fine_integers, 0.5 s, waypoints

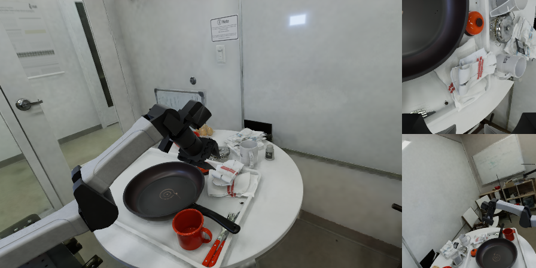R 587 -217 185, 58 8 -81, 81 -2 58, 40. Camera 138 -528 550, 71 56 -43, 57 -81 -12
58683,-21691,18523,18902,18936,6861,4045

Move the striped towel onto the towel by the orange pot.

57077,-20298,21690,19687,18380,5368,4184
